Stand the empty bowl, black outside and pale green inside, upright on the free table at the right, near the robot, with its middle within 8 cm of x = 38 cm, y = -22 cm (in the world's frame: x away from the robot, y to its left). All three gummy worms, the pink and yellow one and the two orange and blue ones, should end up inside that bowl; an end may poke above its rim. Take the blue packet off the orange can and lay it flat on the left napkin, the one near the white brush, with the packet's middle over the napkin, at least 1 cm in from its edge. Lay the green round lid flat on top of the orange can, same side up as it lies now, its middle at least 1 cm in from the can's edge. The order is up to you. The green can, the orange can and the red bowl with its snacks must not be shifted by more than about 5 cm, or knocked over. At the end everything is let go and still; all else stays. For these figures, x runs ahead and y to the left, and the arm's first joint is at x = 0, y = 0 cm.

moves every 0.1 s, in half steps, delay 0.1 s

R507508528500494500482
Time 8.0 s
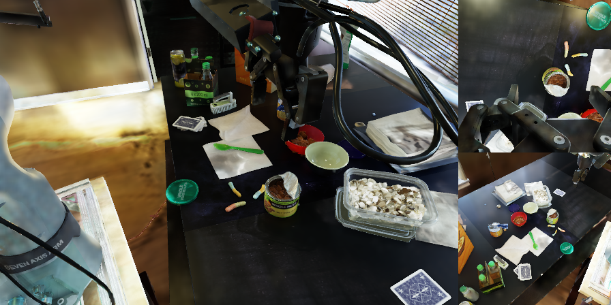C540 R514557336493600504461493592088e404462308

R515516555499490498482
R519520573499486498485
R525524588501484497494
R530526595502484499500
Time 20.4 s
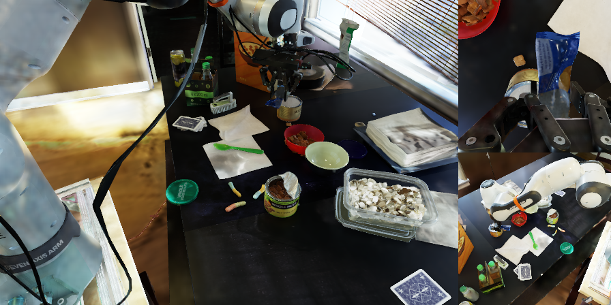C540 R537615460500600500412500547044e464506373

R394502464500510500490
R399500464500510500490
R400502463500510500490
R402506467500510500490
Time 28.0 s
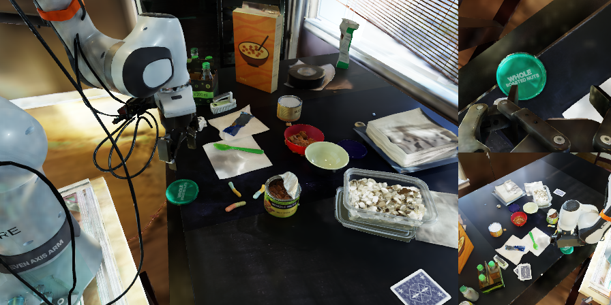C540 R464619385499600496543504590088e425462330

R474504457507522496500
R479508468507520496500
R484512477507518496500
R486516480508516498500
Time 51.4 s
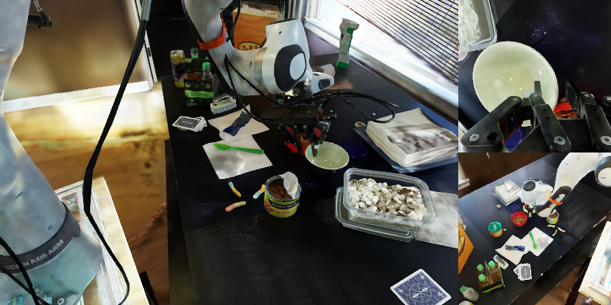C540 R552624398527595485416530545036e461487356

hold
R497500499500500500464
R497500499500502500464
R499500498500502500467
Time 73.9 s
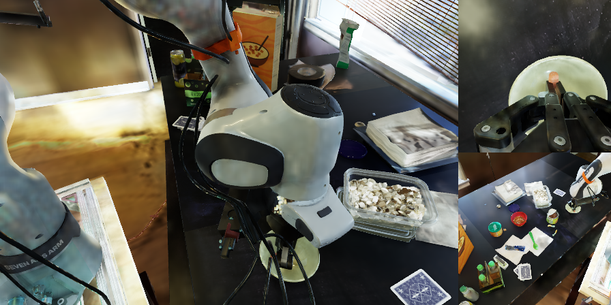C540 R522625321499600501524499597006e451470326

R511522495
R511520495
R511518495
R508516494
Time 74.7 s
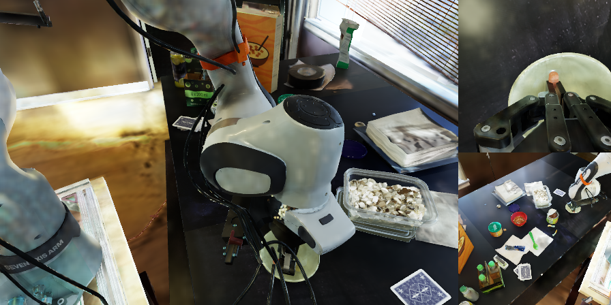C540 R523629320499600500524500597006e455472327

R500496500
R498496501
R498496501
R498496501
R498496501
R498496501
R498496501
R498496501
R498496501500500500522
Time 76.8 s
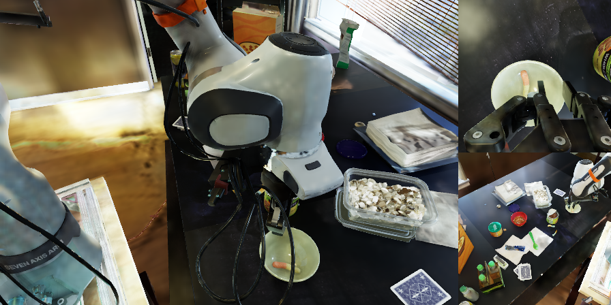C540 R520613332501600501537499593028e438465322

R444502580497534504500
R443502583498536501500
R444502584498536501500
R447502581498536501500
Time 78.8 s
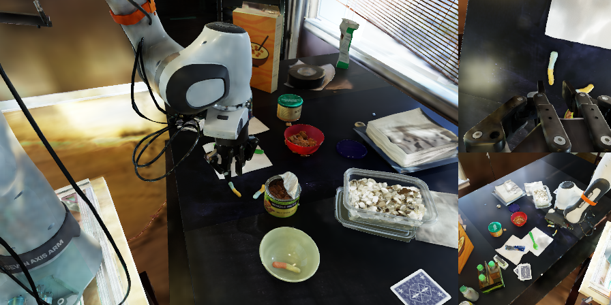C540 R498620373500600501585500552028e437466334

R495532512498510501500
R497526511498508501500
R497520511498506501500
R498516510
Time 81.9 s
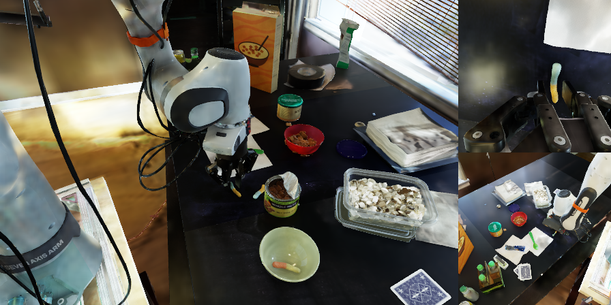C540 R497632375500600500588500547028e446472344

R502520504
R500518504
R500516504
R500514504
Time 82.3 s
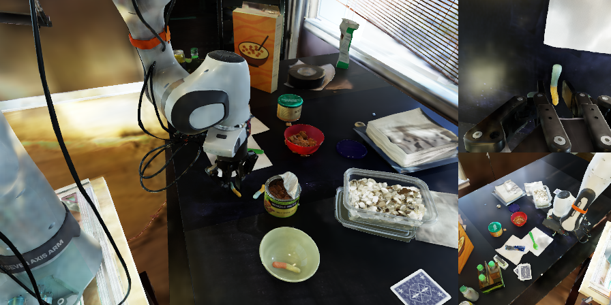C540 R497633375500600500588500547028e447472345

R502512504
R502512504
R502512504
R503510501
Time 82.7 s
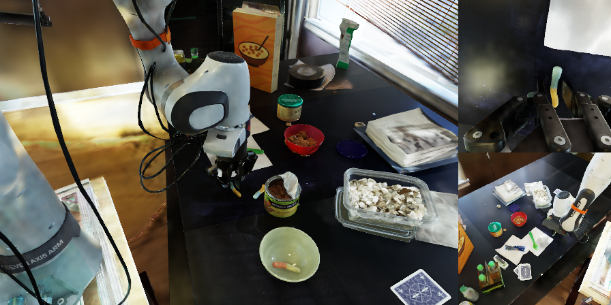C540 R497634376500600500588500548028e448473346

R504506498
R504502498
hold
hold
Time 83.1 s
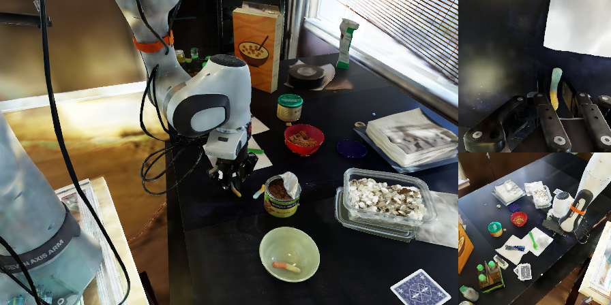C540 R498636376499600500588501548028e449474346

R498496501
R498496501
R497496499
R497496499
R497496499
R497496499
R497496499
R497496499500500500472
R497496499500500500472
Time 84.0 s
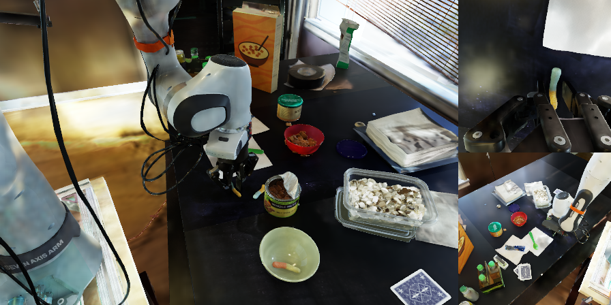C540 R498635376500600500588500548024e449474346

R497496499500500500475
R497496499500500500484
R497496499500500500491
R497498499500500500492
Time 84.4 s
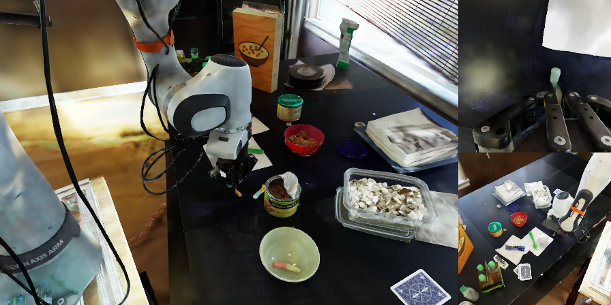C540 R498635376500600500588500548007e449474346

R497498499500500500492
R496500497
R496500497
R496500497
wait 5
R500460500
R500420500
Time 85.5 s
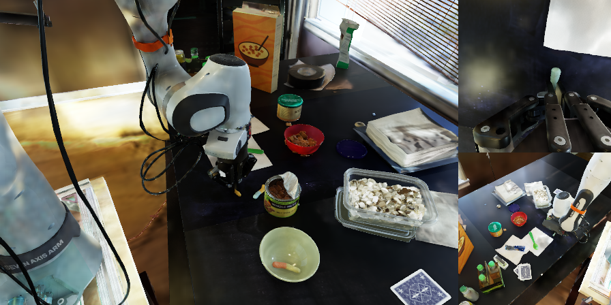C540 R498635376500600500588500548007e448473345

R503390492
R504374482
R510390461500494500492
R514414444500486500493
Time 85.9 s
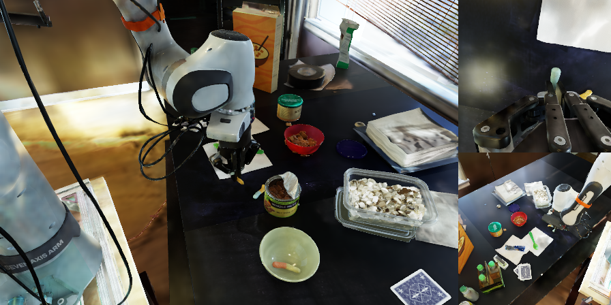C540 R500622376500600501587500549007e440467338

R522448424498476501493
R531474410496470502493
R537490405496466502493
R542496402496464502493
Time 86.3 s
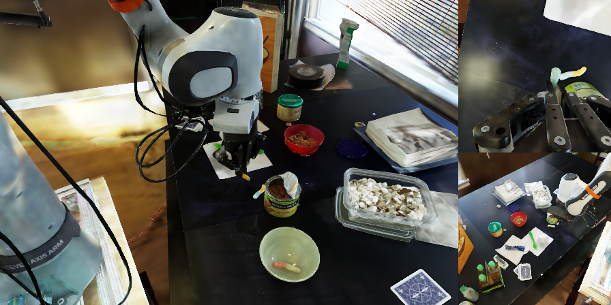C540 R503613367500600502581499558007e433464328

R545498403496462502493
R545498403496462500493
R534498431496472500493
R537498432496472500492
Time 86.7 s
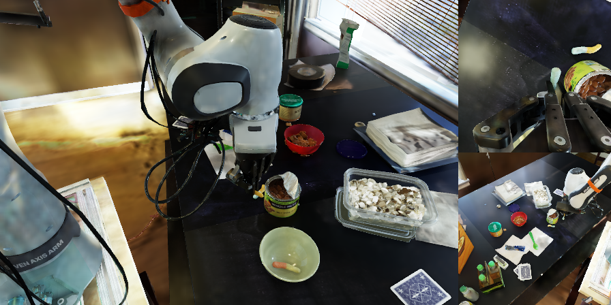C540 R509613353500600501570499571007e434463325

R542496427498470501493
R551496416498466501493
R546496432498474501493
R547498429496474502493
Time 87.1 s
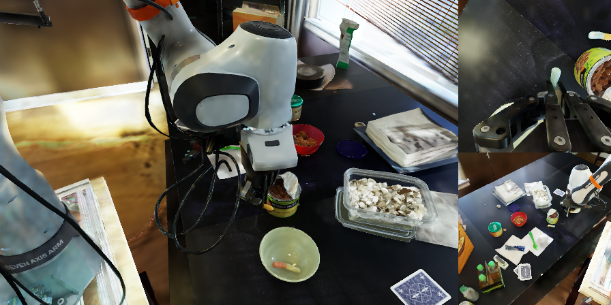C540 R513612343500600501559499581007e434463323

R549502428496472502493
R555504418496468502493
R556514416496468502493
R555524418496470505493
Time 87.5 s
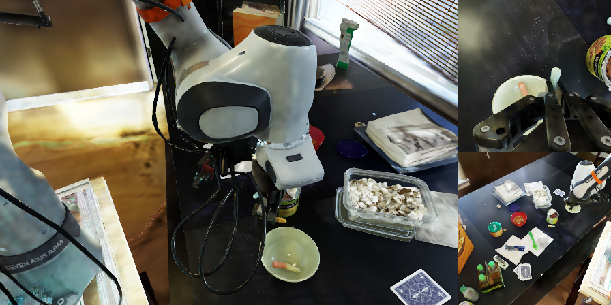C540 R518611333502600502546498589007e435464321

R545542434496478505493
R542556450496486505493
R535564467495494503493
R531566477494496501493
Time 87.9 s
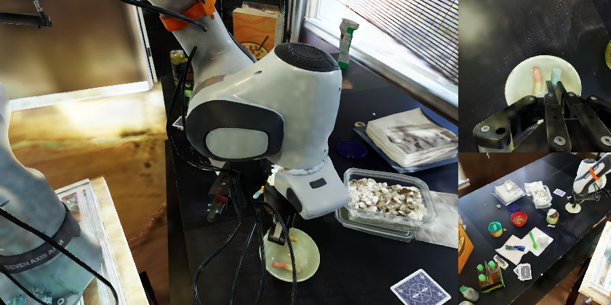C540 R521614325500600503537498593007e440465322

R529562485494498501493
R528554488
R530546489
R529540487
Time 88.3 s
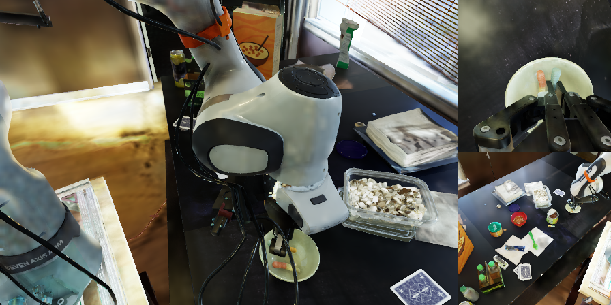C540 R521621324499600501537499593007e447468325

R528536488
R528536488
R526536489
R526530489
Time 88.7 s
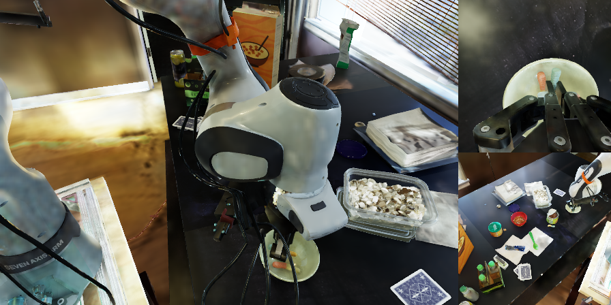C540 R522624324499600501537499593007e450469327

R526526489
R526520489
R526518489
R524516490
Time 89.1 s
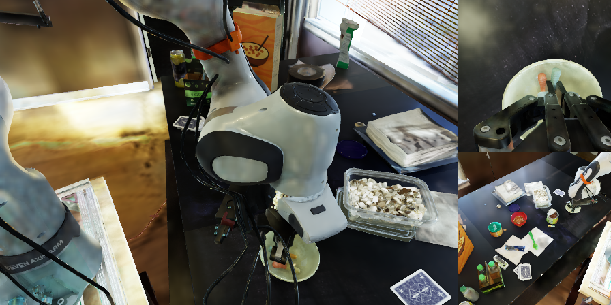C540 R522626323499600501537500593007e452470327

R524516490
R521516492
R515514495
R508508498
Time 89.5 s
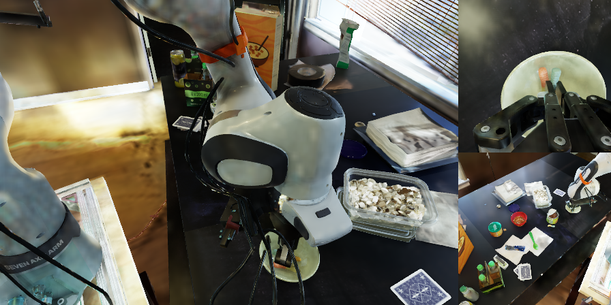C540 R524627322499600500536500593007e454471328

hold
hold
R498494501
R498494501
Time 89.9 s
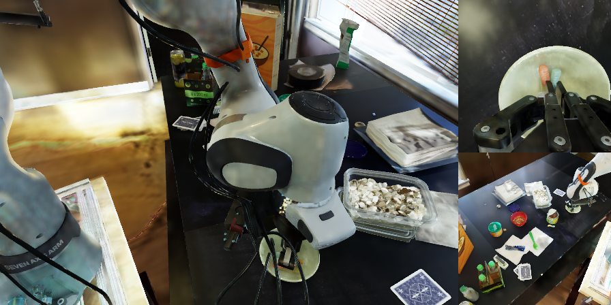C540 R525628322499600500536501593007e455473329

R496494502
R496494502
R496494502
R496494502
R496494502
R496494502
R496496500
R496498500
R493498499
R493500499
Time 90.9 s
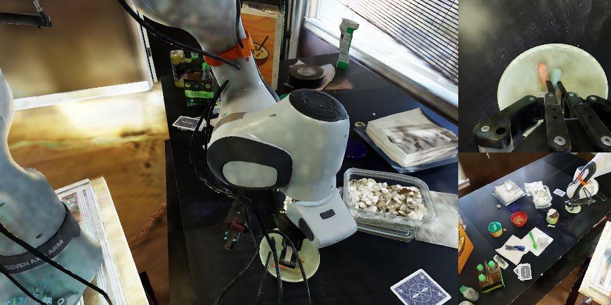C540 R526628322500600500536500593007e455472328

R493500499
R496500500
hold
hold
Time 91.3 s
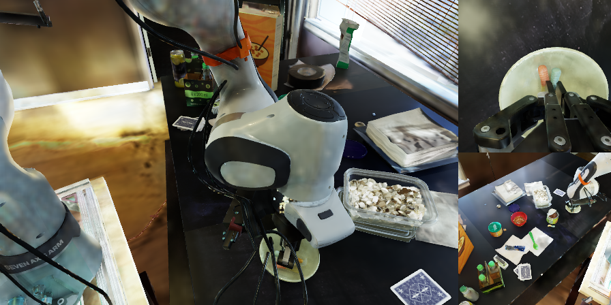C540 R525628322499600500536500593007e455472328

hold
R500500500500500500533
R500500500500500500533
R500464500500500500531
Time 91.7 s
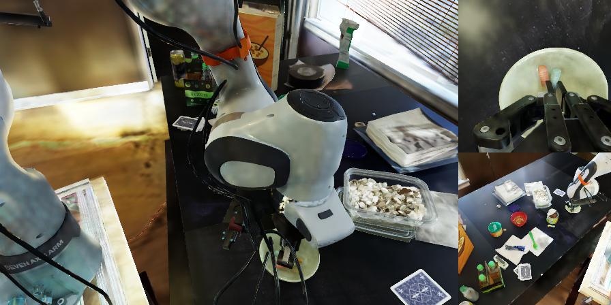C540 R525628322500600500536500593013e454472328

R500430500500500500522
R496416509500500500513
R489414519501500502505
R480432535501496502500
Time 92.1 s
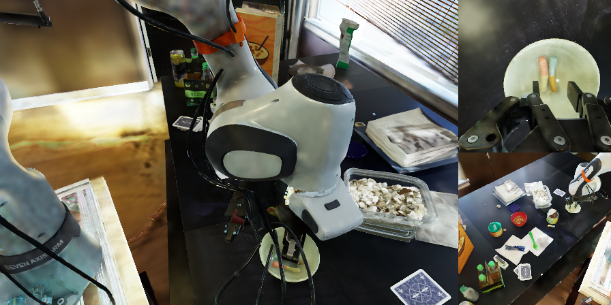C540 R526620322500600500536500593039e449469326

R475450544498490501500
R469472563498484501500
R466488578496478502500
R467496577496478502500
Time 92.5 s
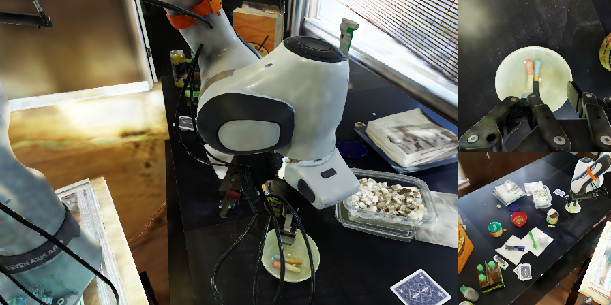C540 R524613329501600501530498595039e441465323

R468500583496476500500
R469500585496474500500
R470500587497472499500
R472500591496472497500
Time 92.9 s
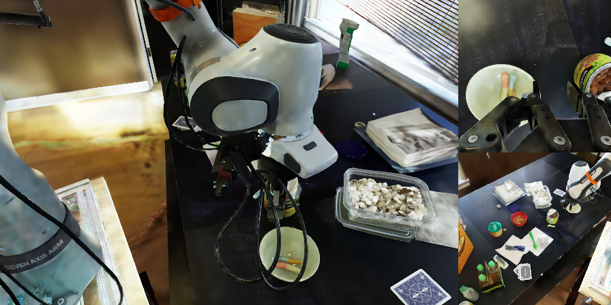C540 R518612343500600501515499599039e438465325

R473500592498472496500
R474500590498472496500
R477506591497470495500
R477512588497470495500
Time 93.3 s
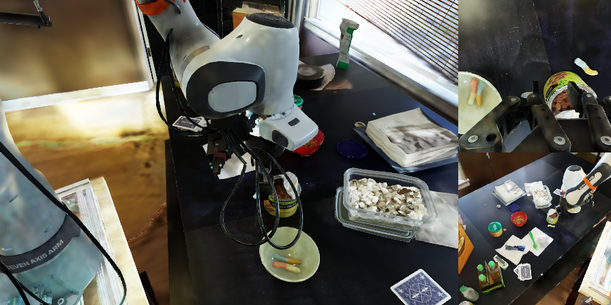C540 R514612355500600501502499600039e437464327

R483516576497474495500
R489530562498476496500
R499542546496478497500
R505544531496482497500
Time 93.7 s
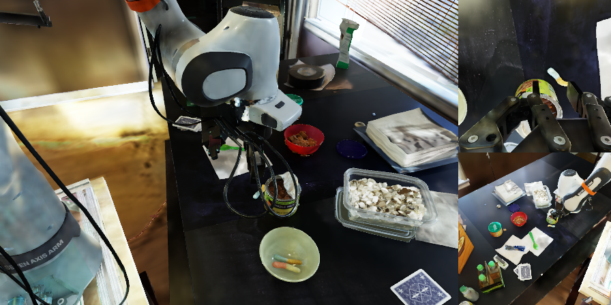C540 R510613367502600502489499599039e437465330

R509550522496486497500
R514548518496488497500
R515544517499488498500
R515542517499490498500
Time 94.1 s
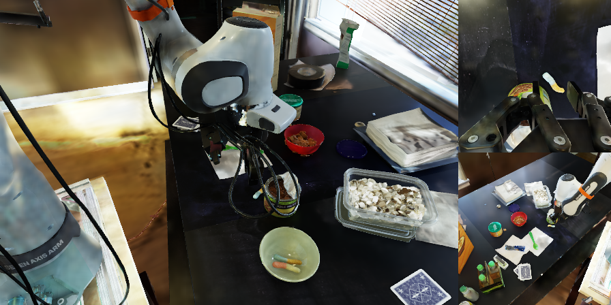C540 R509617369502600501484500599039e439466333

R518538518499490498500
R517538516499492498500
R519536515499492498500
R519534515499492498500
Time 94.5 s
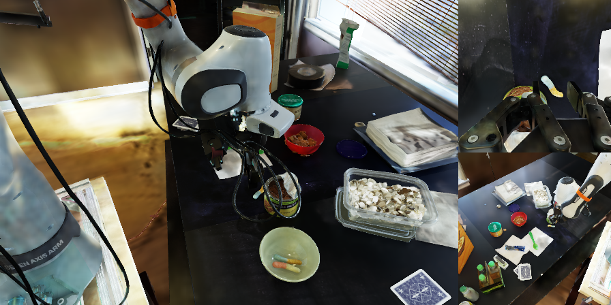C540 R509621370503600501479500598039e442467336

R520528512
R520522512
R519518511
R519516511
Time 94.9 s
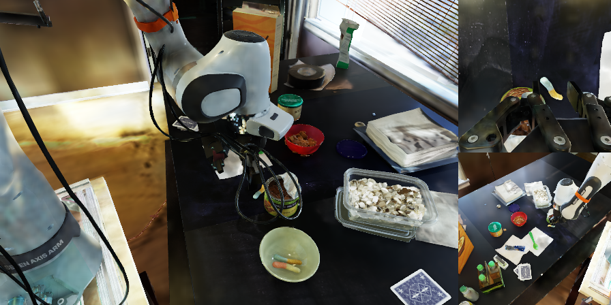C540 R509622370503600501478500597039e443468337

R519516511
R516516510
R512514505
R506510504
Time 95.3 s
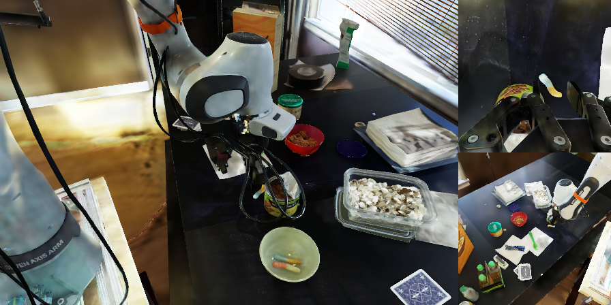C540 R511624371504600501477500597039e445469338

R503504501
hold
R497494499
R497494499
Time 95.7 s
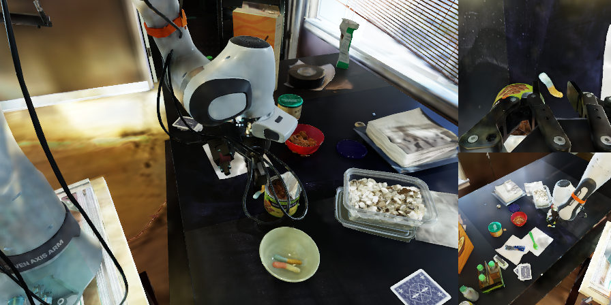C540 R512625371503600500477500597039e446470340

R497494499
R497494499
R497494499
R497494499
R497494499
R497494499
R496496497
R496496497
R494498496
R494500496
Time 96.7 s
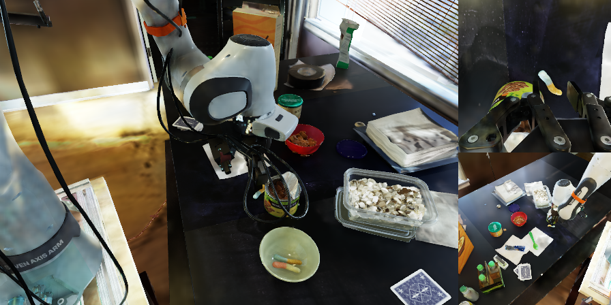C540 R512624372504600501477500597039e446470339

R494500496
R494500496
hold
hold
hold
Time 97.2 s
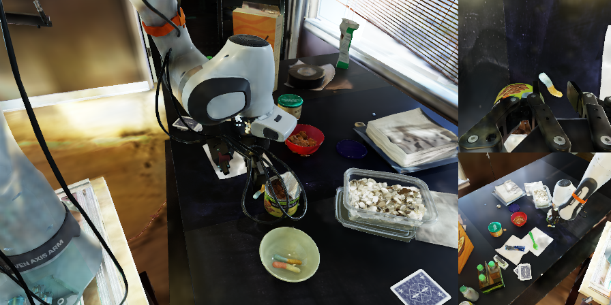C540 R512624371504600501477500597039e446470339

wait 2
R500518500
R498532501
R498536501
R502544504
R506546504
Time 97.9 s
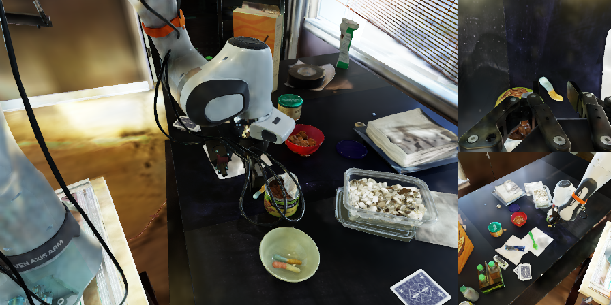C540 R510626371503600501477500597039e447470340

R509544504
R511542503
R512540505
R513536507
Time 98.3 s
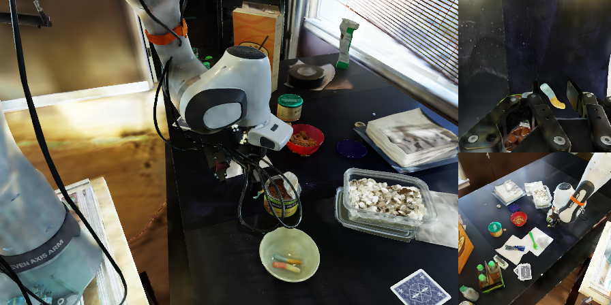C540 R509630370503600501477500597039e449472341

R513534509
R516530510
R516528510
R518526509
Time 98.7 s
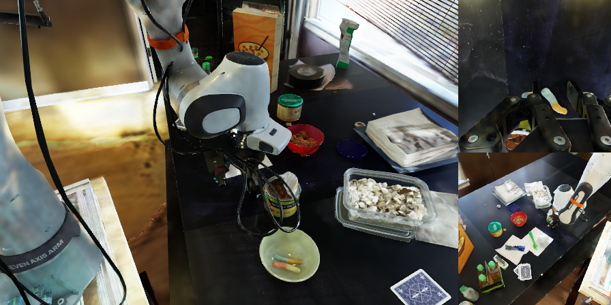C540 R509632370502600500477500597039e450473342

R519524511
R519522511
R519520511
R517520512
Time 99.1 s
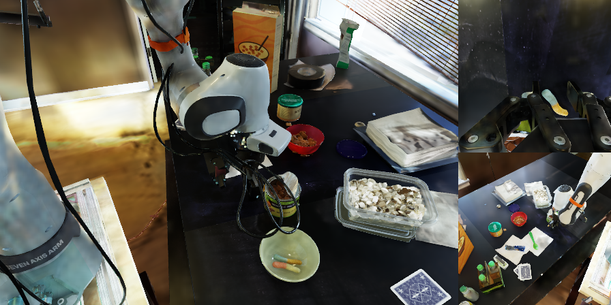C540 R509632370503600500477500597039e451474343

R517518512
R515518508
R512514505
R506508504
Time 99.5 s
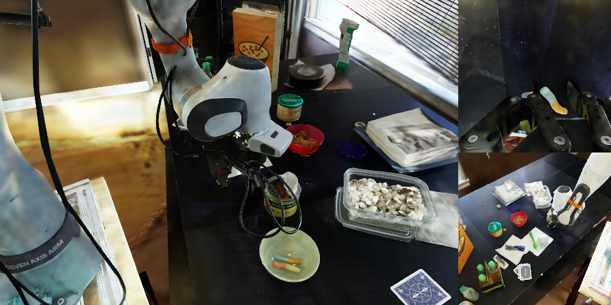C540 R511634371503600501477500597039e453475344

hold
hold
R497494499
R497494499
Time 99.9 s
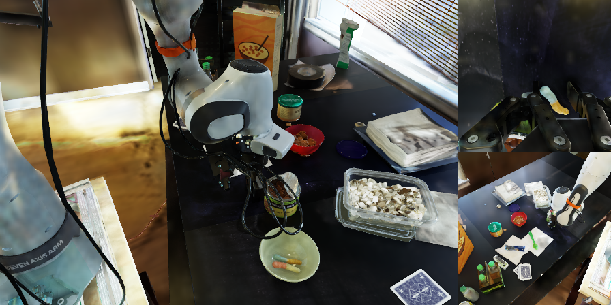C540 R512635372504600501477500597039e454476345

R497494499
R497494499
R497494499
R497494499
R497494499
R497494499
R496496497
R496496497
R494498496
R494500496
R494500496
